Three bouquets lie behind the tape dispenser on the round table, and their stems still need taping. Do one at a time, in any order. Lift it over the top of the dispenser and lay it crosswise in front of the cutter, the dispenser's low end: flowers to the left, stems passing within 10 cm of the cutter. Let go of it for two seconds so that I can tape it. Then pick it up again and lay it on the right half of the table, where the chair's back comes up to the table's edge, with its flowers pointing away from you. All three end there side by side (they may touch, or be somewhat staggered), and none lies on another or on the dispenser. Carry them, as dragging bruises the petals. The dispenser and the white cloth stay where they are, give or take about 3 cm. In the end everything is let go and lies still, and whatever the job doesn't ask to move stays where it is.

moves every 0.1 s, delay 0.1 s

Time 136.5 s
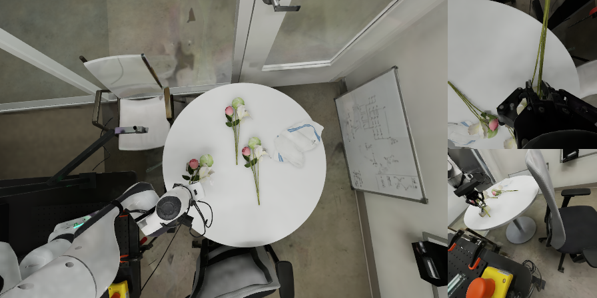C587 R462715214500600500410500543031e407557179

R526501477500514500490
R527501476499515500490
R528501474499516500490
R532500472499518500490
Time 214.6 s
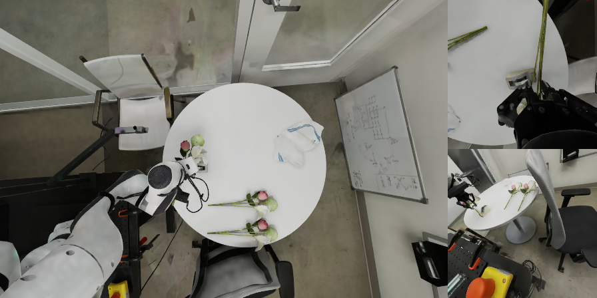C587 R456714237500600500406499533031e410561180

R543504496500522500490
R538504496499520499490
R541504496499521499490
R543504496499522500490
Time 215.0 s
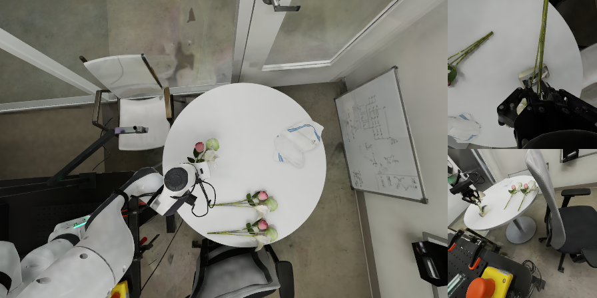C587 R467714236500600501414499550031e413564179

R538503497499519500490
R542503496499520499490
R544504496499522499490
R539504496499520499490
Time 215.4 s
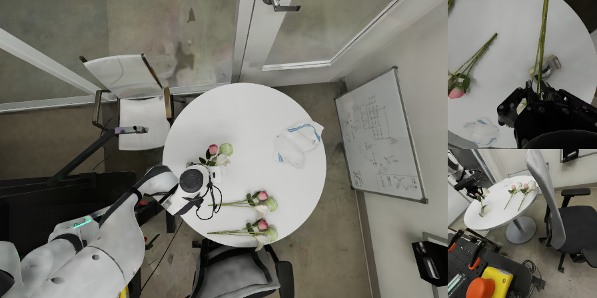C587 R478713235499600501425499566031e416567179

R542505496499521500490
R545505496499522500490
R540504497499519500490
R543505496498520499490
